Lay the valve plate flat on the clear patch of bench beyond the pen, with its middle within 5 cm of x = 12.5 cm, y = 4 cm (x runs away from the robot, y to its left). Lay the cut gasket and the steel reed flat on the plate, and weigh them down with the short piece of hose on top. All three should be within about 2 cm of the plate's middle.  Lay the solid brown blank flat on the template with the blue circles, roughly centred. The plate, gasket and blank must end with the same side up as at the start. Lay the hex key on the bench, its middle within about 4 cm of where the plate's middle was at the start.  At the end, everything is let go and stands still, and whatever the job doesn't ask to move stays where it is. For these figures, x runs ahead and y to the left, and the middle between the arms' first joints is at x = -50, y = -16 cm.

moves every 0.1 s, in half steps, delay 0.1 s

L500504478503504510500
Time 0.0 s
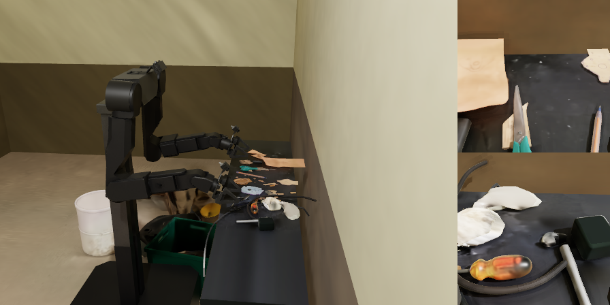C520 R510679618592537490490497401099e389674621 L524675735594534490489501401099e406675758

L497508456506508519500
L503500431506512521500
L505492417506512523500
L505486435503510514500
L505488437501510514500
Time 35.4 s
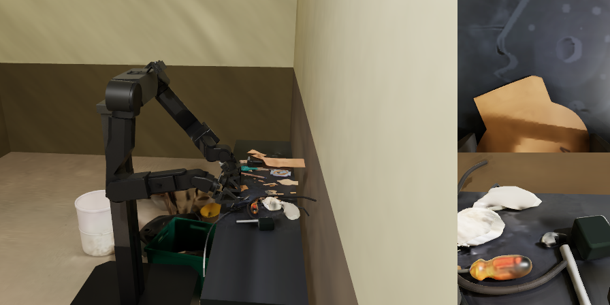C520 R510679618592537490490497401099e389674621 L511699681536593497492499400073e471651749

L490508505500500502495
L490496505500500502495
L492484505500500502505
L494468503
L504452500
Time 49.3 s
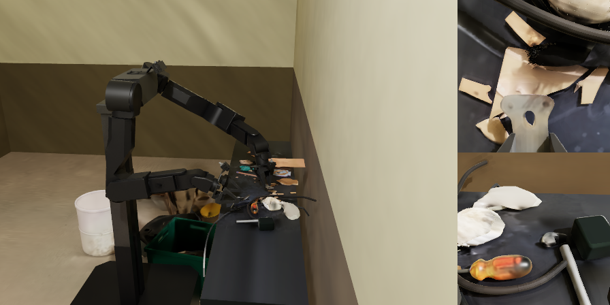C520 R510679618592537490490497401099e389674621 L541691667519594473407508463021e492622743

L510482499
L504490498
hold
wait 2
L509500525500492500500
L517500550500484500500
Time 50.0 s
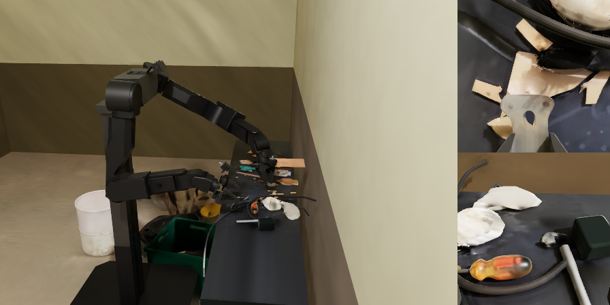C520 R510679618592537490490497401099e389674621 L543688668520594471408509462021e492621745

L524506574500480502500
L522512576500480502500
L517512571500478502500
L500516540500488504500
L498520542500488504500
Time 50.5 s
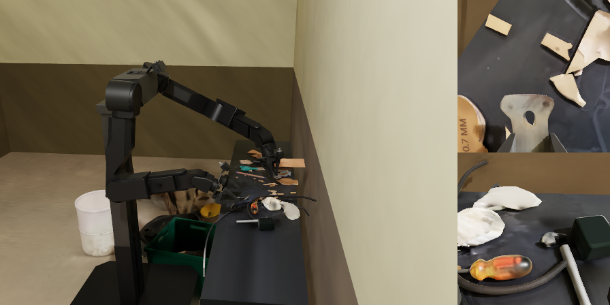C520 R510679618592537490490497401099e389674621 L551686684526593475416510447021e491620755

L505520552500484504500
L512520575500480504500
L506520556502486504500e483520528
L505520550500486504500e482520524
L507522552498482502500
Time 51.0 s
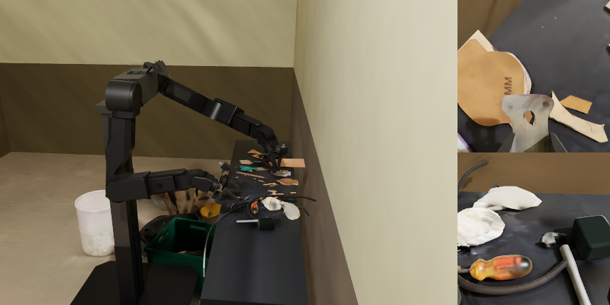C520 R510679618592537490490497401099e389674621 L555686697529593479423509436021e489621763

L511522567500478504500
L506520560502484504500
L508522555502484504500
L510524557500482504500
L514526573500478504500
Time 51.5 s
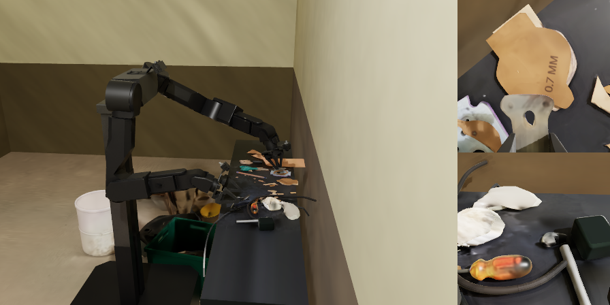C520 R510679618592537490490497401099e389674621 L559686707532593481432509427021e487622767

L509528567502482504500
L504538554502488504500
L500544536502492504500
L498546538503490506500
L498542536503492506500
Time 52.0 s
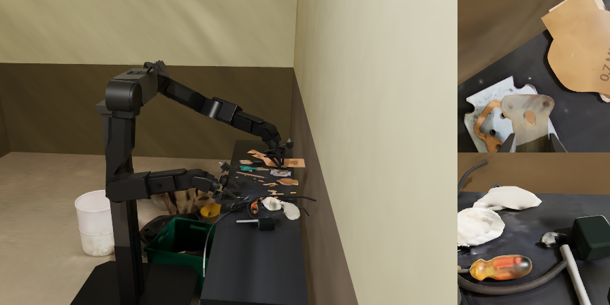C520 R510679618592537490490497401099e389674621 L563688718534593485440509420021e486622770

L497538530503494506500
L495532525502494504500
L492534515500496504500
L489536509
L489540511503496506500
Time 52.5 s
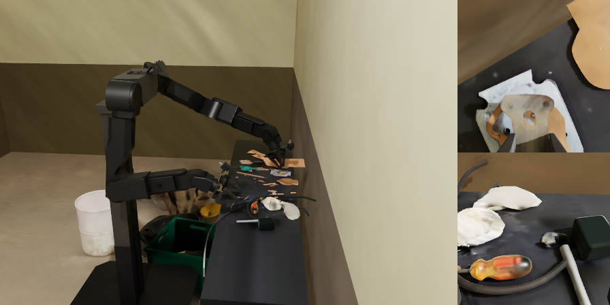C520 R510679618592537490490497401099e389674621 L564691722534593486442509419021e486622770

L488540505503498506500
L488540505
L486534499
L483530494
L485526492
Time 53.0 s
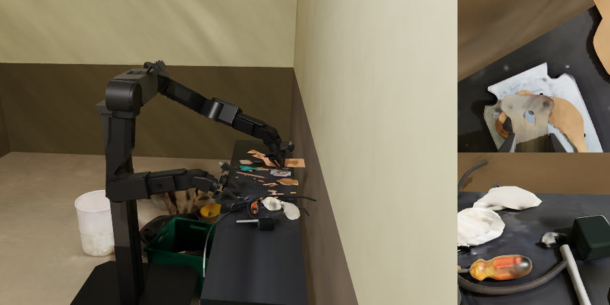C520 R510679618592537490490497401099e389674621 L565694725534593487444509418021e485623770

L485526492
L485526492
L485526492
L489520495
L496510500
L500504502
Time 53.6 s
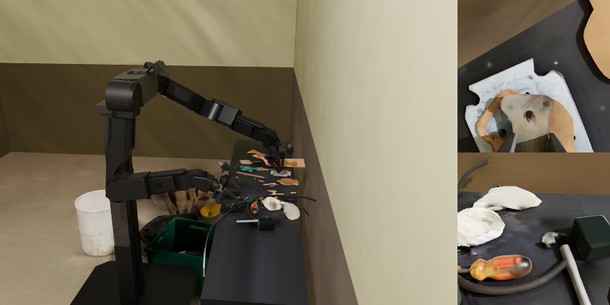C520 R510679618592537490490497401099e389674621 L563697724532594486443508418021e485624769

hold
hold
hold
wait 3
L500500500500500500518
L500500500500500500518
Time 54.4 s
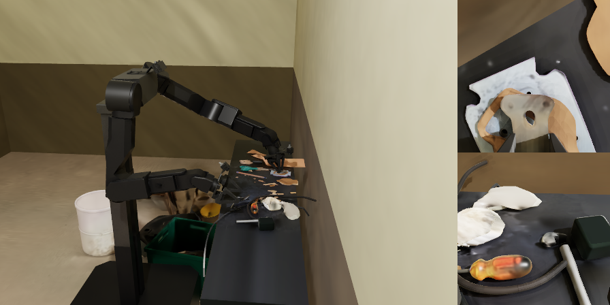C520 R510679618592537490490497401099e389674621 L563697724532594487443508418024e485624769

L500500500500500500512
hold
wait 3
R499502506497490506495 L498486502
R497506512491478513495 L498470502
R499502510488472515489 L486456522498494498500
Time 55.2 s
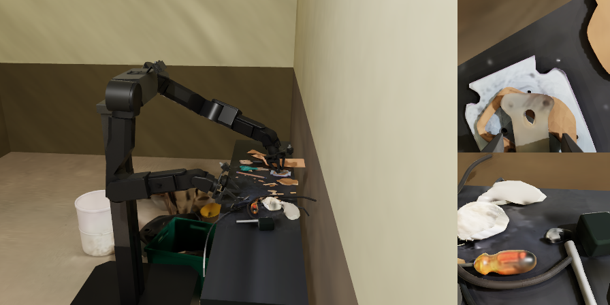C520 R509680620591541494495496400096e389674619 L563697724531594487443508418038e485624770

R501498510486468516492 L474444541496488496500
R505490510493480507500 L478460542494490499500
R503494510492482505493 L470474541494490499500
R500500518493478511493 L462474542494486501500
R503498512491478511500 L458474537492490501500
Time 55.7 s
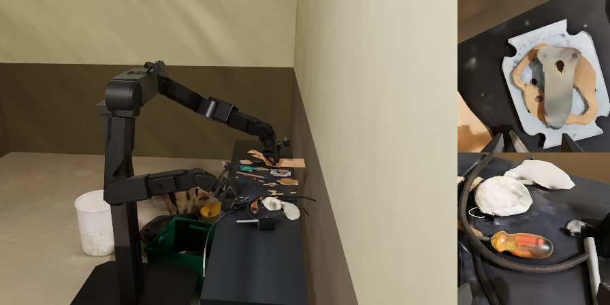C520 R508682623585551509516489402082e391671608 L557690732533594490452507413038e480624781

R505496506491478509493 L464478558494480499500
R501504514489474513493 L460478558494474499500
R499508508491480513495 L460484540494482501500
R502506504491482511493 L460486544492482501500
R499510510492476515493 L461484550492476501500
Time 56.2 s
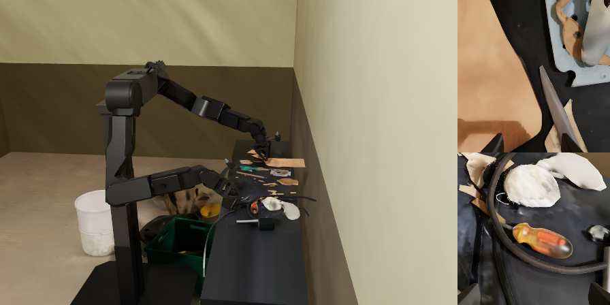C520 R508681626577560520536485408071e397667598 L548688744533594492468504405038e470626792

R501510508491478513500 L461486554494480501500e450510543
R504510504489478513493 L461500552496486500500e450512539
R497514512488472519493 L461512550496486498500
R503510506491482513495 L474506537498492498500
R504506500491482511492 L488506521
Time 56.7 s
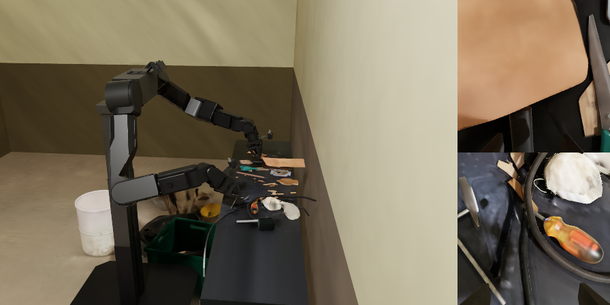C520 R507683630563571531557484420059e404662591 L538691755532595494482500402038e461629800

R495516511490474517492 L504506502
R499514508486470520489 L502504502
R503510506486470520493 L499502506
R501514508486468520489 L500498504
R501514508486470520493 L502496504
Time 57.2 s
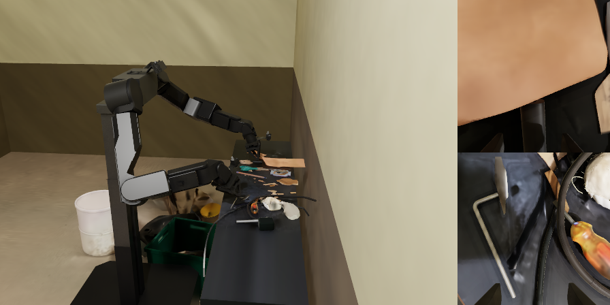C520 R506684634544582537577487438043e415656585 L538693757533594495483501402038e459629801

R501514506486470520489 L502496504
R499514508486470522493 L502496504
R498516504486472522488 L502496502
R500518504486470520492 L500498502
R499526506490480515493e551460489
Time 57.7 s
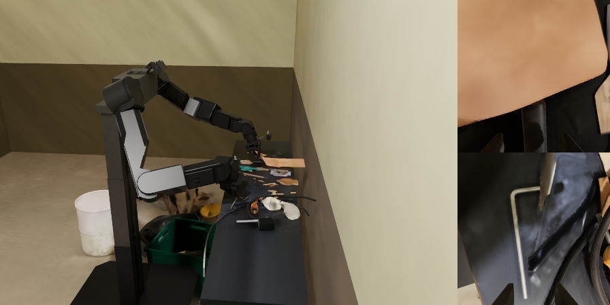C520 R505686638519591537593495465025e430649583 L538692757534594494483500401038e459629801

R501530510495490511500e535470490
R492530501493492507500
R496526498495496507500
R498516502
R502516500e512486495
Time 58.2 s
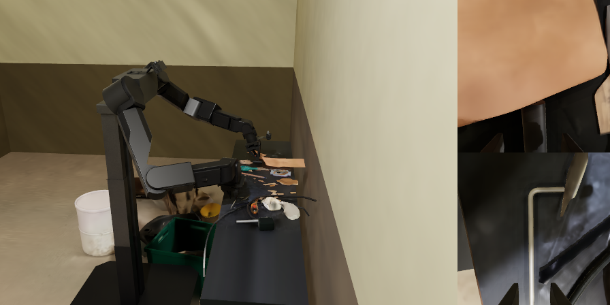C520 R504691640510593535596500473021e436645582 L538692757534594494483500401038e459629801

R502516502e512488495
R501520494
R503520486
R501514488
R497510492
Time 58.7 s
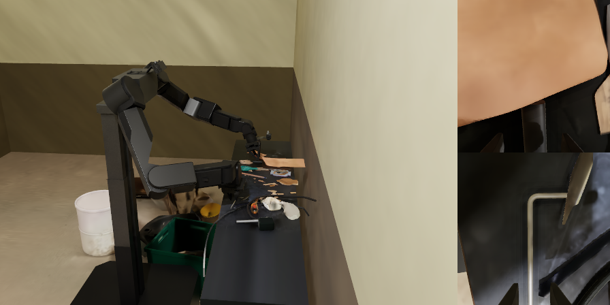C520 R505694641510593535596500474021e438644582 L538692757533594494483500401038e459629801

R497508494
R497508494
R497508494
R497508494
R499506494
R500504496
R500502496
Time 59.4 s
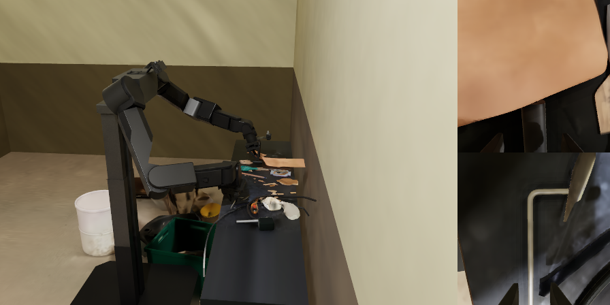C520 R504695641509593534596500474021e438644582 L538692757533594494483500401038e459629801

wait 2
R495506494 L492508499500492500500
R489514495 L484516500500486500500
R491516495 L485520492
R492518499 L494516483
R494518501 L502510484
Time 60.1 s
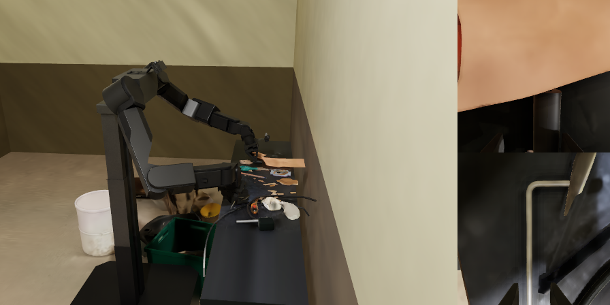C520 R504697639510594534596499474021e437644582 L536696759533594497491500400038e457631801

R496516504 L501512492
R495514507 L499514494
R497512506 L502516496
R497512506 L502514498
R495510509 L500512498
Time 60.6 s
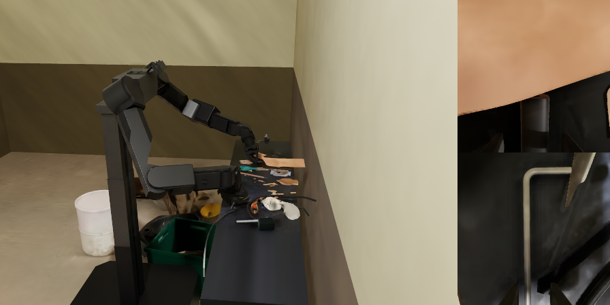C520 R504699638510594533596499473021e437645582 L536697757534594496490499401038e457632800

R495508511502500502494 L500508496500502500494
R495508511502500502494 L500508496500502500494
R495508511502500502489 L500506498502500502488
R493508511502500502491 L500506500502500502488
R495508509502500502492 L502504498500500500488
